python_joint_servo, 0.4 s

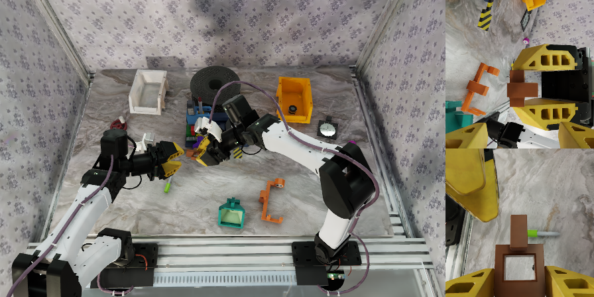R joints 40 101 75 -25 -48 -21, 254 68 180, -15 84 -52, 95 -3 -32, 30. L joints -11 55 33 -15 53 -71, 232 129 200, 34 -87 -36, 32 -25 91, 43. Camera -161 -6 947, 49 1 -87, -1 -100 -1
right.servo_j([0.695, 1.759, 1.309, -0.440, -0.843, -0.371])
right.gripper.move(0.030)
left.servo_j([-0.192, 0.952, 0.582, -0.257, 0.933, -1.244])
left.gripper.move(0.043)

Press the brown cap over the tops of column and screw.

right.servo_j([0.695, 1.759, 1.309, -0.440, -0.840, -0.371])
right.gripper.move(0.016)
left.servo_j([-0.261, 0.995, 0.564, -0.127, 0.822, -1.324])
left.gripper.move(0.042)
